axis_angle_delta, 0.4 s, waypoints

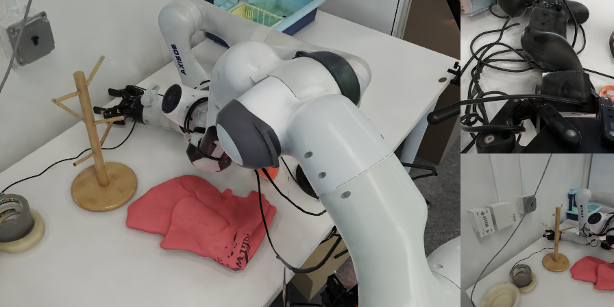R 652 -295 26, -9 -66 -75, -100 7 6, 61. Camera -79 414 974, 55 -47 -69, -65 -76 0

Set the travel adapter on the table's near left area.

position: 0.0 0.5 0.1; rotation: -0.03 0.44 -0.90 0.1; gripper: 2.1
